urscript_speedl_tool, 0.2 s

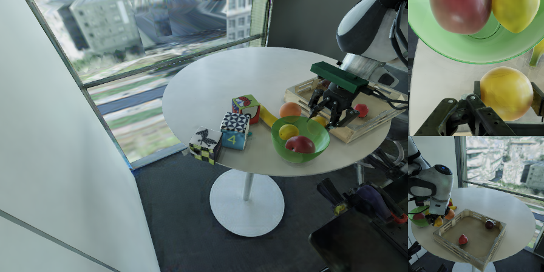R 325 450 458, -33 93 -15, -37 2 93, 58. Camera 496, -6 71 70, 100 9 0

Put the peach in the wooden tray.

speedl(in_tool([-0.021, 0.037, -0.164, -0.01, -0.18, 0.01]), a=5)
rq_move(204)
